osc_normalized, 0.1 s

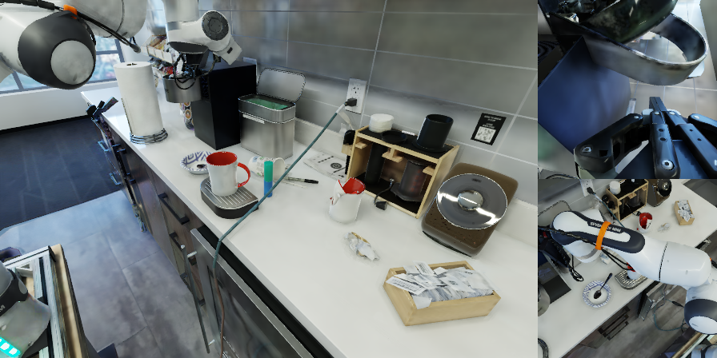R 785 418 395, 45 85 -25, 12 23 97, 0. Camera 241 -588 511, 53 66 -54, 78 -62 1

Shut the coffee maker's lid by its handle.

[0.016, 0.055, -0.009, 0.000, 0.000, 0.000, 1.00]
